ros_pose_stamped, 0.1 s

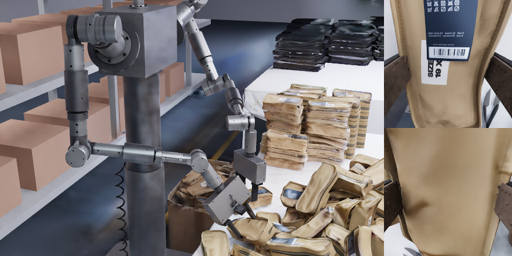R 493 -204 73, 56 11 -82, -44 -80 -41, 73. L 438 57 55, 1 0 -100, 75 -66 0, 69. Base. Camera 768 -1519 911, -32 88 -34, 94 34 0
right_pose: {position: {x: 0.4927, y: -0.2039, z: 0.0727}, orientation: {x: -0.911, y: 0.284, z: -0.261, w: 0.144}}
right_gripper: {position: 0.0730}
left_pose: {position: {x: 0.4383, y: 0.0575, z: 0.0548}, orientation: {x: -0.910, y: -0.414, z: -0.004, w: 0.001}}
left_gripper: {position: 0.0688}
base: {forward: 0.0000, left: 0.0000, turn_left: 0.000}

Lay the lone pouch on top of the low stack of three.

right_pose: {position: {x: 0.4914, y: -0.2045, z: 0.0748}, orientation: {x: -0.912, y: 0.282, z: -0.260, w: 0.148}}
right_gripper: {position: 0.0327}
left_pose: {position: {x: 0.4371, y: 0.0563, z: 0.0580}, orientation: {x: -0.911, y: -0.412, z: -0.003, w: 0.000}}
left_gripper: {position: 0.0278}
